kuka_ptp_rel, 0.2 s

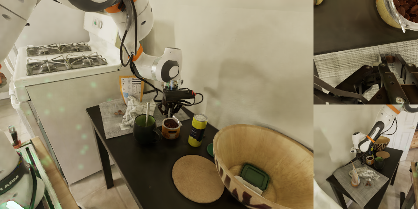R joints -4 40 4 -103 -13 140 -51, 629 -11 19, -7 -10 -99, -87 49 1, 20. Camera 105 -426 519, 61 59 -53, 72 -70 5

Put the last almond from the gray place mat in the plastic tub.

PTP_REL {A1 -0.16, A2 -3.21, A3 0.37, A4 -1.31, A5 0.59, A6 -1.81, A7 0.27}
GRIP(0.4)
